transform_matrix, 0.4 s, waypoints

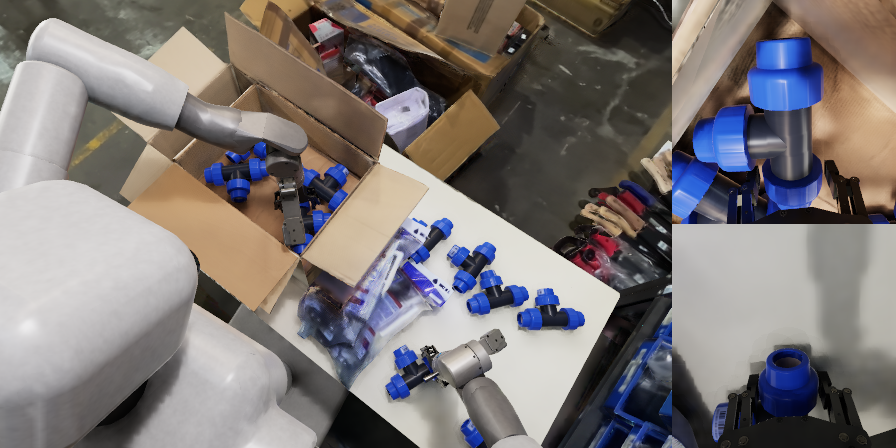R 243 -362 34, 1 0 -100, -53 -85 0, 55. L 383 87 181, 1 -2 -100, -60 80 -2, 63. Camera 108 -176 1058, 30 18 -94, 50 -86 0
right matrix: 0.851 -0.525 0.005 0.243 -0.525 -0.851 -0.001 -0.362 0.005 -0.002 -1.000 0.034; gripper: 0.055
left matrix: -0.798 -0.602 0.008 0.383 -0.602 0.798 -0.021 0.087 0.006 -0.022 -1.000 0.181; gripper: 0.063

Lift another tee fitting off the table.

right matrix: 0.851 -0.525 0.004 0.241 -0.525 -0.851 0.000 -0.362 0.004 -0.002 -1.000 0.053; gripper: 0.014
left matrix: -0.798 -0.602 0.007 0.382 -0.602 0.798 -0.021 0.087 0.007 -0.021 -1.000 0.200
